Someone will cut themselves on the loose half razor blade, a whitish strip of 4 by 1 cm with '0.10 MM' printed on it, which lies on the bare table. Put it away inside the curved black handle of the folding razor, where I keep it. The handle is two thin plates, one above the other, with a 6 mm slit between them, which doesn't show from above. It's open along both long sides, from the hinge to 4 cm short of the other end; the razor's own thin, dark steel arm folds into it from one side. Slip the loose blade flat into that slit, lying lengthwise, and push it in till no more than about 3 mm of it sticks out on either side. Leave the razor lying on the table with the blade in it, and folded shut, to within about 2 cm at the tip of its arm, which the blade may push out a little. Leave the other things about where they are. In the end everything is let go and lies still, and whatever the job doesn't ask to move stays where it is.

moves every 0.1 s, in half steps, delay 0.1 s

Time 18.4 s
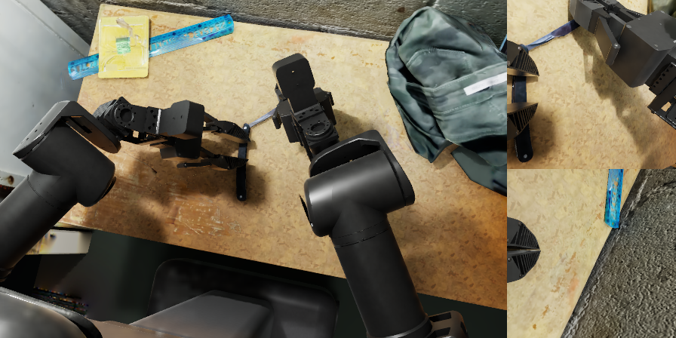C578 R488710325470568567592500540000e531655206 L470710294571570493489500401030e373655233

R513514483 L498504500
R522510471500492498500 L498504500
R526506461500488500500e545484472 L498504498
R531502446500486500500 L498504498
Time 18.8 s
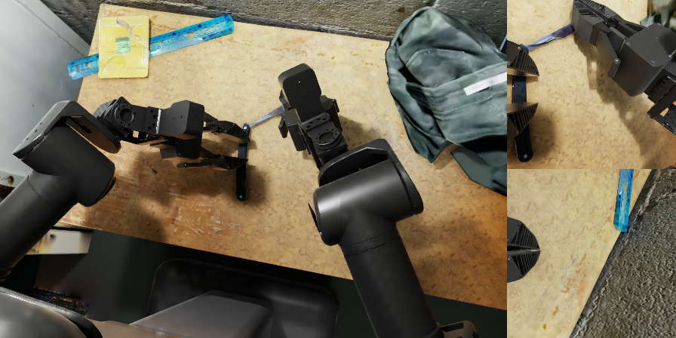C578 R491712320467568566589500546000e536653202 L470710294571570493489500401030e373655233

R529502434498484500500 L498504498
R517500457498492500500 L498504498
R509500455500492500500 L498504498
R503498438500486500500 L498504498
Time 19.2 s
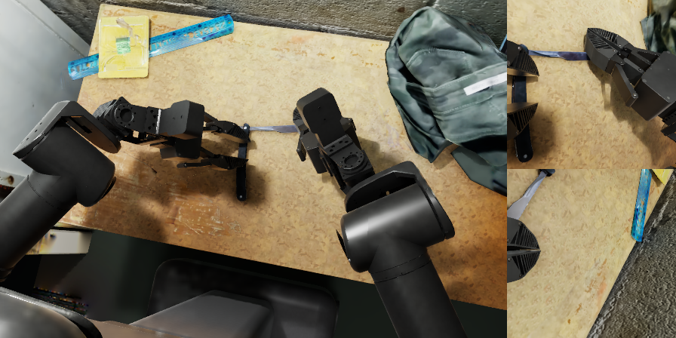C578 R494712311461568563585500553000e544649195 L470710294571570493489500401030e373655233

R506504445498488498500 L498504500
R495500448500488500500 L498504498
R486498436500484502500 L498504498
R490504445498488500500 L498504498
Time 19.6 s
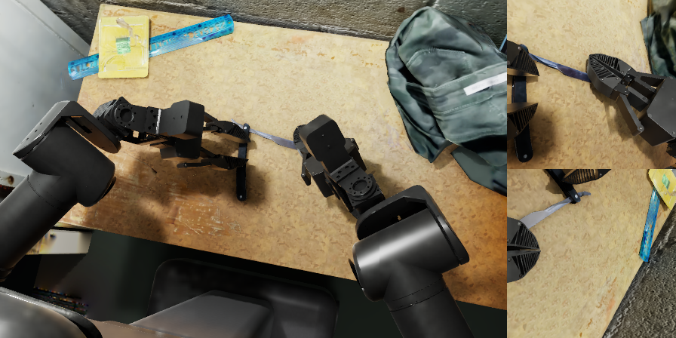C578 R494712299455568558579500561000e549645189 L470710294571570493489500401030e373655233

R479502449498488498500 L498504498
R465498442500484500500 L498504498
R472500455500488502500 L498504498
R469502462498490500500 L498504498
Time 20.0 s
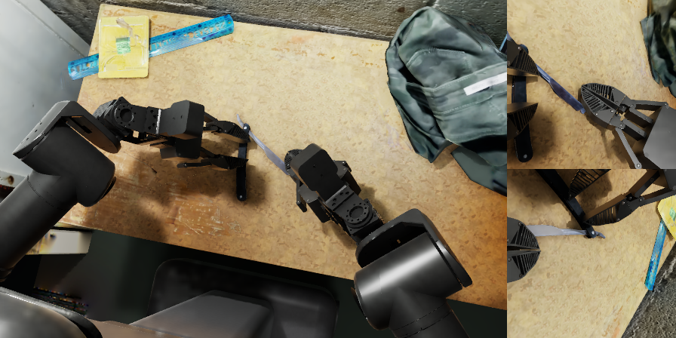C578 R489712289450568554574500568000e553641184 L470710294571570493489500401030e373655233

R463500461500488500500 L498504498
R466500467498490500500 L498504498
R472502473498490500500 L498504498
R471498482500490500500 L498504498
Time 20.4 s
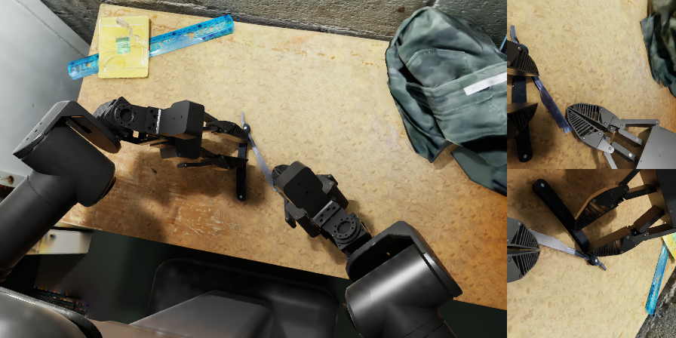C578 R483712283447568550569500572000e553641182 L470710294571570493489500401030e373655233

R472498484500492500500e491504496 L498504498
R481498488e490504494 L498504498
R483500489498498502500 L498504498
R486500493500496500500 L498504498
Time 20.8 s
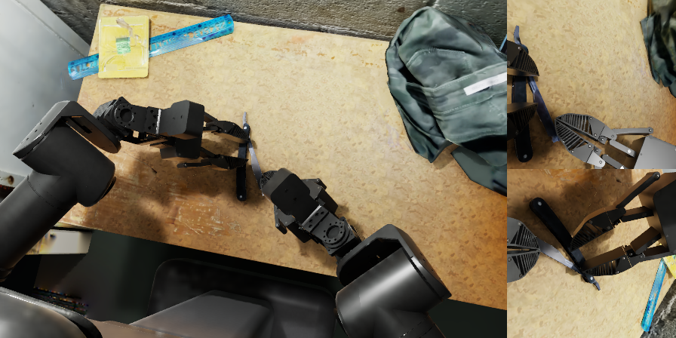C578 R479712281445568548566500575000e552641182 L470710294571570493489500401030e373655233

R484500493 L498504498
R487498495500496500500 L498504498
R491498496 L498504498
R491498496 L498504498
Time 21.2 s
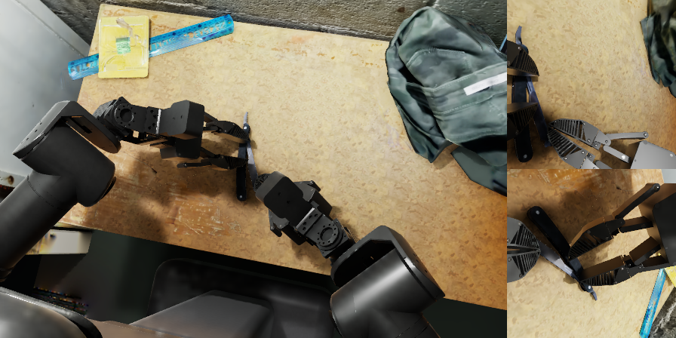C578 R477712280444568547564500577000e552642183 L470710294571570493489500401030e373655233

R489500494500498500500 L498504498
R489500496 L498504498
R494498499 L498504498
L498504498
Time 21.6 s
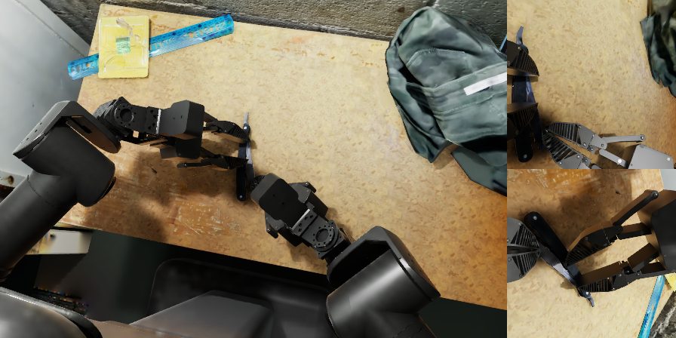C578 R475712280444568547564500577000e551642183 L470710294571570493489500401030e373655233

L498504498
L498504498
L498504498
L498504498
L498504498
L498504498
R498500500 L498504498
R496500499 L498504498
R496500499 L498504498
L498504498
L498504498
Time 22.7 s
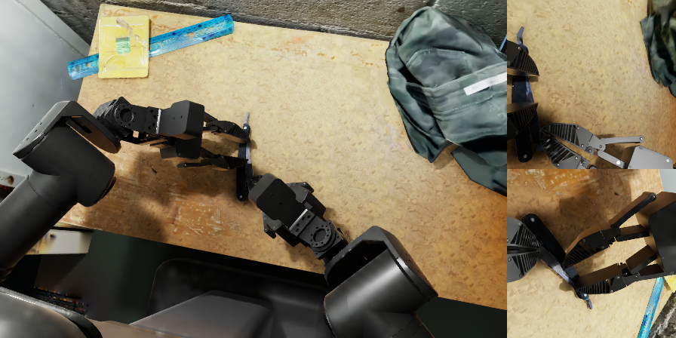C578 R474712280444568547564500577000e551642183 L470710294571570493489500401030e373655233

L498504498
L498504498
L498504498
L498504498
L498504498
R508496498 L498498498
R513492495 L498494498
R528480490 L490478500
R537466484 L484462500
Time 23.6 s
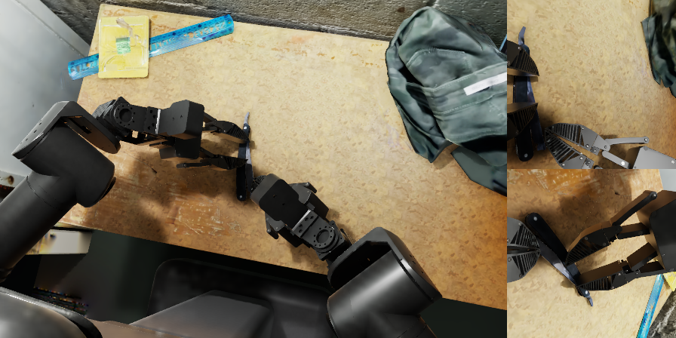C578 R477710279444568547564500577000e554639181 L470709294570571492490500401030e371654233

R555454480500498500540 L458450503502500500539
R564446476500498500540 L434446500502502498539
R557460481500500500540 L437462504502500500530
R538476486500500500534 L455480502502500500513
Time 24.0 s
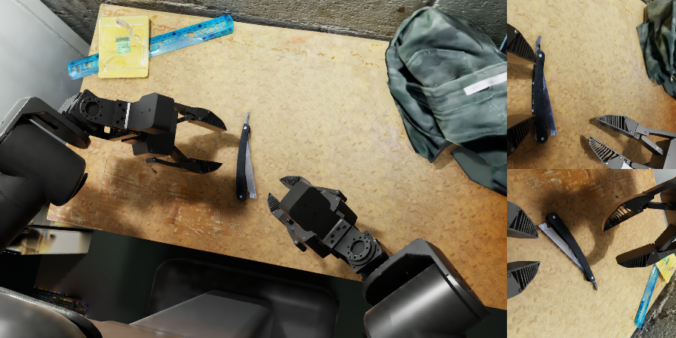C578 R488701275443568546563500577037e561631177 L459700294570571493490501401065e364652231

R526486488500500500523 L469488499
R521488491500500500513 L473492500
R517492492500500500505 L480490500
R513492493 L485492499
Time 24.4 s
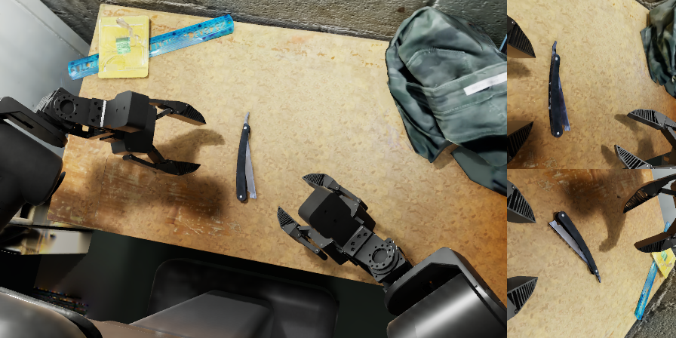C578 R492698273443568547563500577059e565625175 L453699294570571493490501401069e360650229

R511494494 L487492499
R511494495 L487494499
R511494495 L487494499
R511494495 L489494498
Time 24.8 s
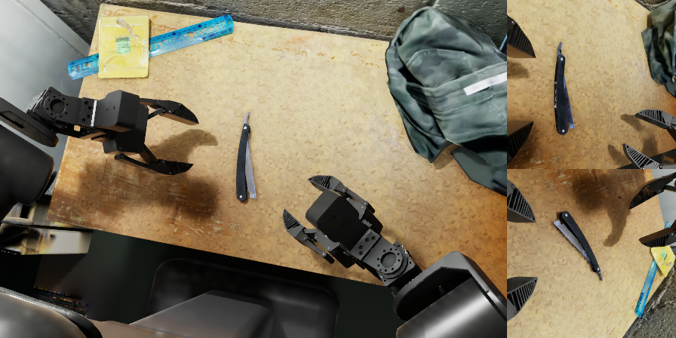C578 R494697272443568547563500577059e566623174 L451698294570571493490501401069e358649228

R507494496 L491494498
R503498497 L496494499
L500496500
hold
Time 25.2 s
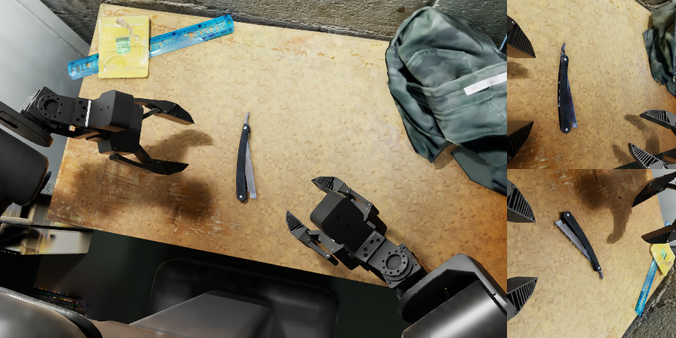C578 R495697271443568547563500577059e567621174 L449698294570571493490501401069e357648228

hold
hold
hold
hold
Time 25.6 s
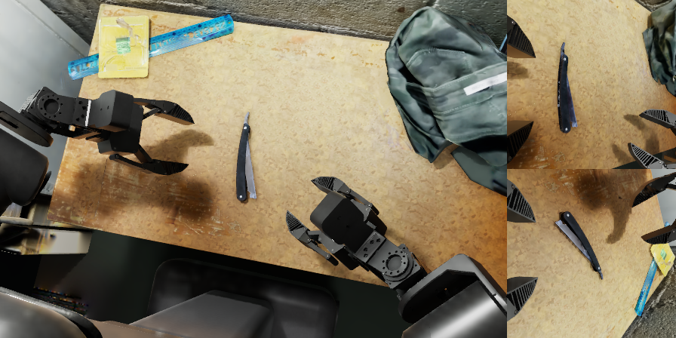C578 R495697271443568547563500577059e567621174 L450698294571571493489501401069e357648228

hold
hold
hold
hold
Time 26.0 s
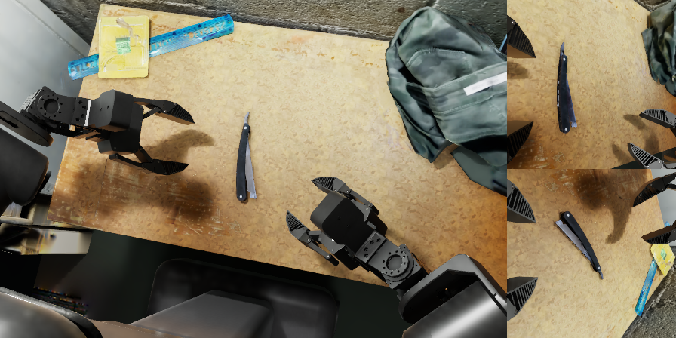C578 R495697271443568547563500577059e567621174 L450697294571570493489501401069e358648228

hold
hold
hold
hold
